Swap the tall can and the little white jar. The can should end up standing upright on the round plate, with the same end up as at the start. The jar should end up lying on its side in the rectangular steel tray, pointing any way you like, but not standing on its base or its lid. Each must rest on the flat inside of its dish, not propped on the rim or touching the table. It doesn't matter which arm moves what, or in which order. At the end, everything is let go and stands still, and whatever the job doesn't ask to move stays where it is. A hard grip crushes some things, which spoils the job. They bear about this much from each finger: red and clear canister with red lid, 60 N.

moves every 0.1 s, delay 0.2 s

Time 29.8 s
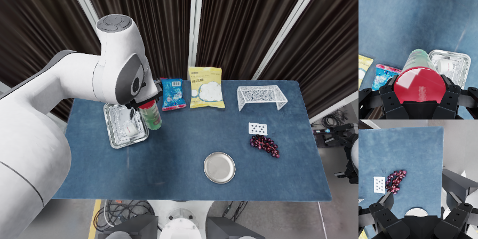C567 R607639275499600499498498400085e562553167 L467650325502600497412500452064e442550215

L527501474503497502490
L528501474504497501490
L532501471504496501490
L525501475504496501490
L526501474504496502490
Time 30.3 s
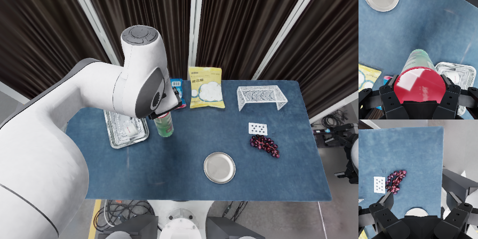C567 R607639275499600499498498400085e562553167 L481650316501600496412499452064e444549210

L527501474503497502490
L531502473503497501490
L525502477503497501490
L526502476503496501490
L527502475503496501490
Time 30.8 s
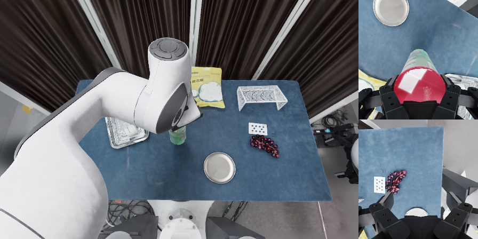C567 R607639275499600499498498400085e562553167 L494650308501600497412499452064e446549206

L531502473503496501490
L524502477504497501490
L525502476504497501490
L527502476504497501490
L531502475503496501490
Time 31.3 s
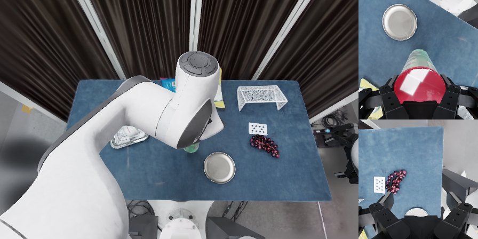C567 R607639275499600499498498400085e562553167 L507650300501600497412499452064e448549204

L525502479503496501490
L527501479503496501490
L529500480503497500490
L534500479503497500490
L529501483503497500490
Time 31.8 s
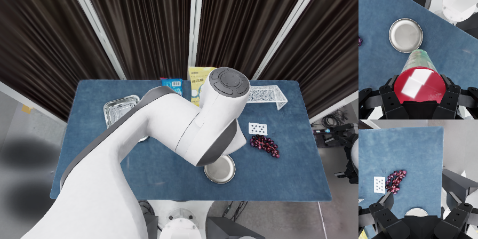C567 R607639275499600499498498400085e562553167 L519650291500600497412499452064e449549203

L531506483502497500490
L532511483502497500490
L535515483502497500490
L528528487502497501490
L520537493503498501490
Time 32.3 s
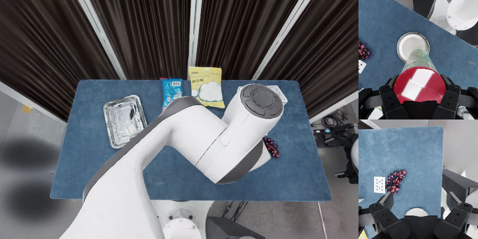C567 R607639275499600499498498400085e562553167 L531650282501600497413499451064e451549203

L512541498502498501490
L506539501502498501490
L502535502502498501490
L500530502503498501490
L499526502504499501490
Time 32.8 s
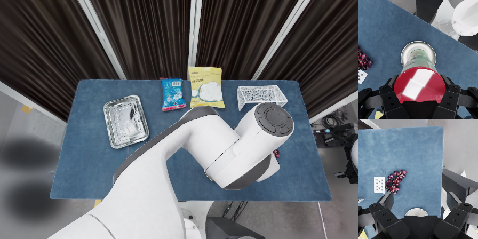C567 R607639275499600499498498400085e562553167 L539660278501600497413499450064e452550211

L498522501504499502490
L498519500504499502490
L497518500504499501490
L497517500504499501490
L496517501504499501490
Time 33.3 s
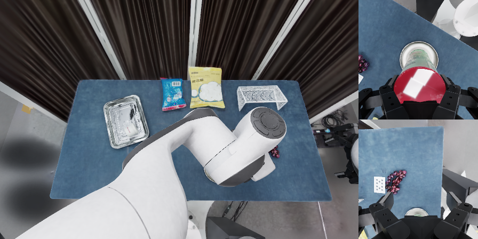C567 R607639275499600499498498400085e562553167 L539667279501600496413499450064e453552217

L496516501504499502490
L497513501504499501490
L497511501504499501490
L497509501504499501490
L496508501504499502490
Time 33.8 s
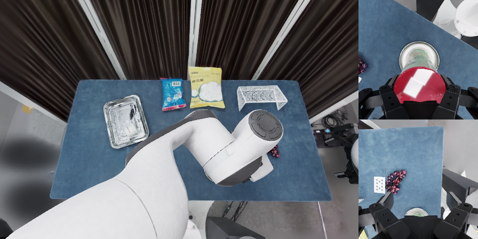C567 R607639275499600499498498400085e562553167 L539669279501600496413499450064e453552219

L496508501504499502490
L496507501504499501490
L497507500503499501490
L496505500
L497502501
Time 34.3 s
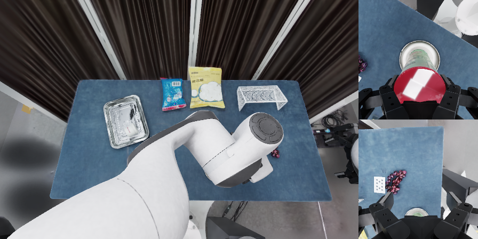C567 R607639275499600499498498400085e562553167 L539671279501600498413499450064e453552219

L498500501
L498500502
L498500502
L498500501
L498500501
hold
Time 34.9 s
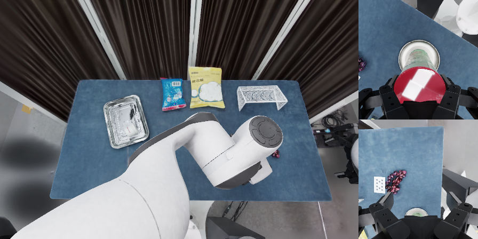C567 R607639275499600499498498400085e562553167 L539672279500600499414500449064e453552219

hold
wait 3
L499500499501500500521
L499500499500500500521
L499499499500500500521
L500498500500500500514
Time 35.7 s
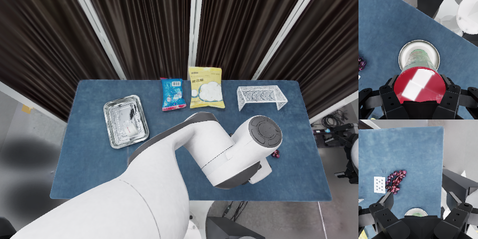C567 R607639275499600499498499400085e562553167 L539672279500600499414500449068e453552219

L501489500500500500505
L501480500
L501459500
L501441498
L501424497
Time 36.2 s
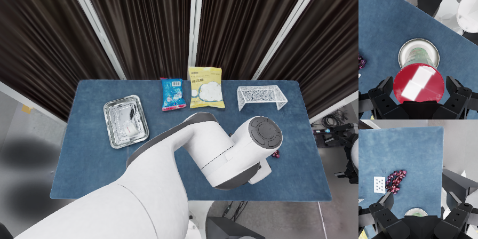C567 R607639275499600499498499400085e562553167 L538670280500600501414500449085e453552217

L501415496
L500437494
L500462493497502499500
L501486491495502499500
L501499491494502499500
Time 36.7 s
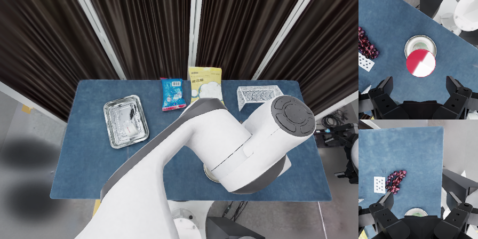C567 R607639275499600499498499400085e562553167 L538646281499600505415502448085e451550204

L501502491493502500500
L502502492493502499500
L503501494495501499500
L503500497496501499500
L503499499
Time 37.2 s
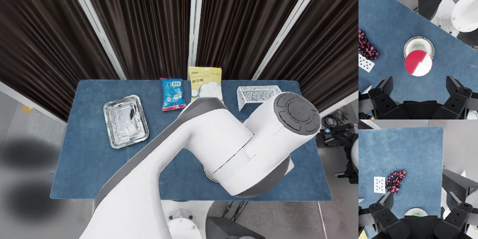C567 R607639275499600499498499400085e562553167 L538644279500600502414501449085e451549202

L502498501
L502498502
L501499501
hold
hold
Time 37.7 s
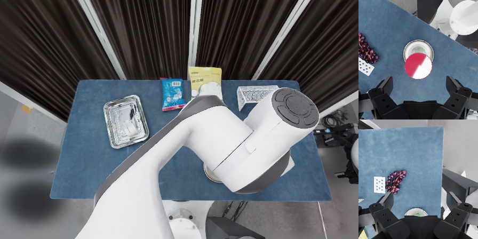C567 R607639275499600499498499400085e562553167 L538644279500600499414500449085e451549203

hold
hold
hold
hold
hold
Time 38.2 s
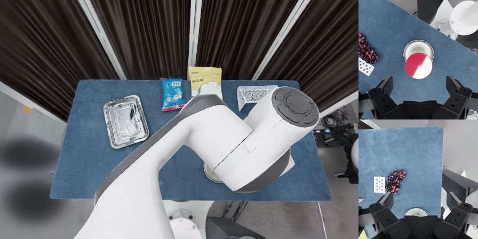C567 R607639275499600499498499400085e562553167 L538644279500600499414500449085e451549203

hold
hold
hold
hold
hold
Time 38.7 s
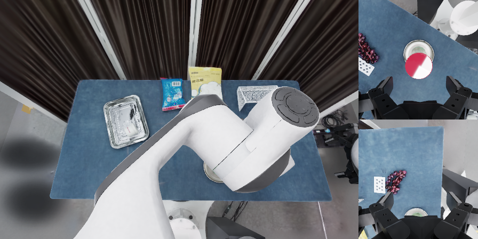C567 R607639275499600499498499400085e562553167 L538644279500600499414500449085e451549203

hold
hold
hold
hold
hold
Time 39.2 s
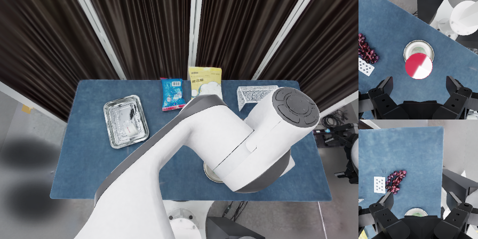C567 R607639275499600499498499400085e562553167 L539644279500600499414500450085e451549203

done
